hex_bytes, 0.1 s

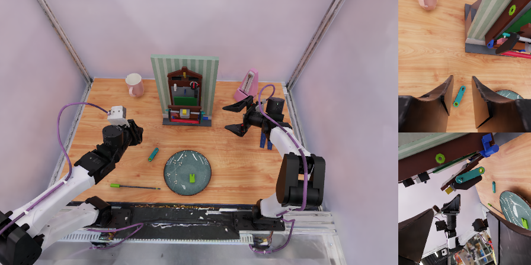R 133 710 488, -78 36 51, 16 91 -38, 85. L -229 717 430, 14 36 92, 97 -24 -5, 29. Camera 917, 2 86 50, 100 -2 0

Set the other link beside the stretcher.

80A7ED7D081284F72A0007B78237F88B27AC79BA9B
